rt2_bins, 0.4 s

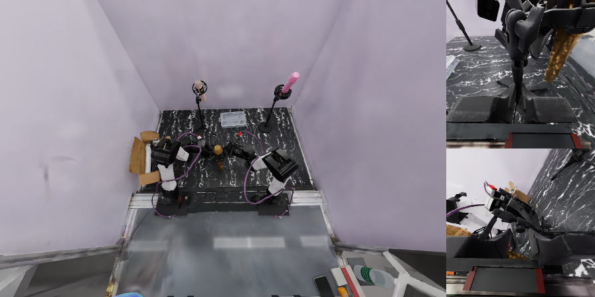R 264 25 151, 43 90 -2, 49 -25 -84, 46. L 275 53 97, -10 -100 0, -100 10 1, 13. Camera -197 -22 977, 50 2 -87, 1 -100 -2

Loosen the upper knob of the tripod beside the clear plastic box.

0 127 129 132 161 186 135 104 128 128 128 128 128 128 255
